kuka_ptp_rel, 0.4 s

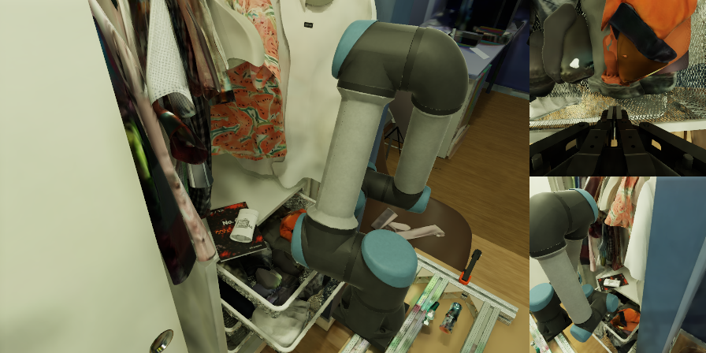R joints -258 -66 144 1 -280 104, 215 -161 -58, 20 -15 -97, -3 -99 14, 1. Camera -105 535 846, 49 -60 -63, -77 -64 0

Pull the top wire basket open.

PTP_REL {A1 -9.40, A2 0.49, A3 1.74, A4 2.28, A5 6.41, A6 -10.43}
GRIP(0.3)
